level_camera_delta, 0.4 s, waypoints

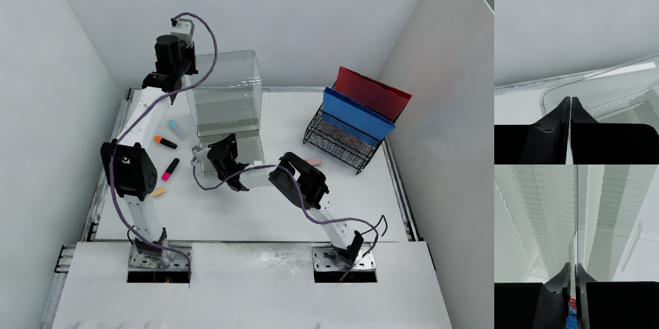R -60 859 589, -14 25 96, -4 -97 24, 4. L -180 626 746, 18 26 95, 98 0 -19, 0. Camera 965, 0 88 48, 100 0 0

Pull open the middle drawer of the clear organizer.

R514499423499501500496 L500513499496500501500
